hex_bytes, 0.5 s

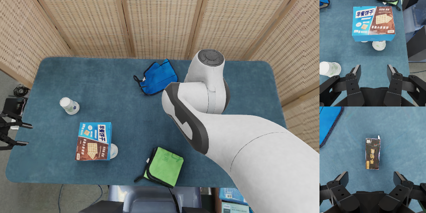R 132 699 282, -3 100 -1, 90 2 -43, 85. L -474 629 130, 50 87 -1, -1 -1 -100, 50. Camera 873, 2 93 36, 100 -2 0

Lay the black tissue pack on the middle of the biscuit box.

869827A8E7D382785100080080080080080080069B
